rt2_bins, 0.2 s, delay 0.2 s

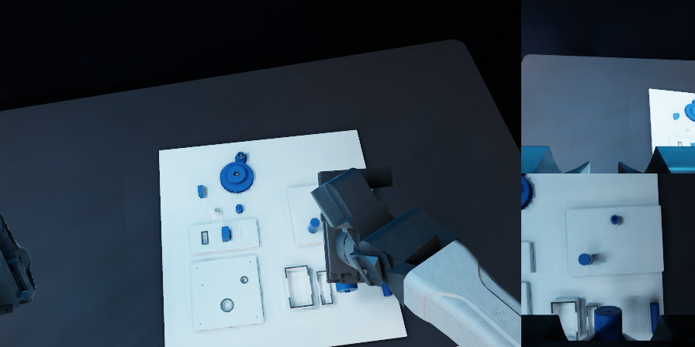R 273 -165 92, 33 -6 -94, -16 -99 0, 27. L 340 247 251, 77 1 -63, 1 -100 -1, 31. Camera 152 -4 769, 41 -10 -91, -23 -97 0

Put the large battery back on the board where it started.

0 128 128 120 128 127 129 200 128 128 128 128 128 128 147
